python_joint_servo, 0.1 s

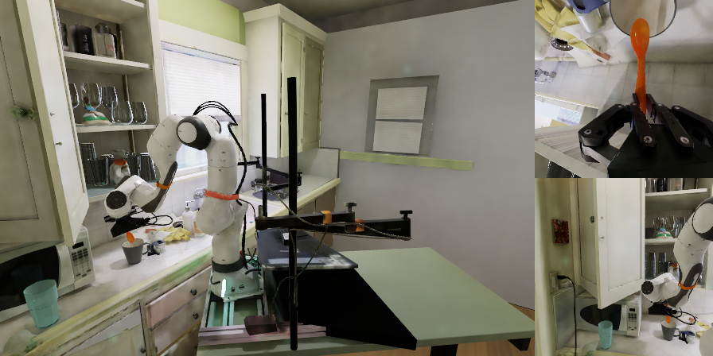R joints -32 -3 16 -141 -97 139 120, 512 -265 229, 34 -79 -51, 86 49 -18, 19. Camera -94 1001 715, -7 -97 -23, -100 8 0
arm.servo_j([-0.565, -0.046, 0.280, -2.462, -1.694, 2.432, 2.090])
arm.gripper.move(0.019)

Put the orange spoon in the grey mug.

arm.servo_j([-0.557, 0.045, 0.293, -2.461, -1.776, 2.391, 2.198])
arm.gripper.move(0.000)
